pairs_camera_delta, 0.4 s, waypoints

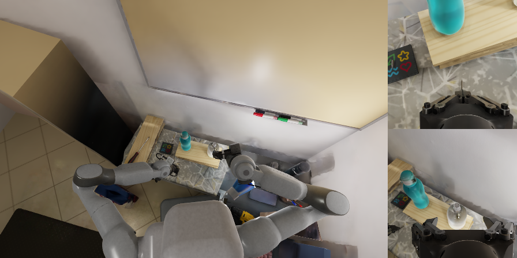R 151 108 1038, -14 -13 98, 96 -24 11, 89. L -112 256 1306, 23 11 97, 83 49 -25, 1. Camera 1342, -2 -43 -90

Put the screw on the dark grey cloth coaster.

L: position x=-74 y=-24 z=+10 rotation rx=+0.4 ry=-0.6 rz=-2.5 grip=-1
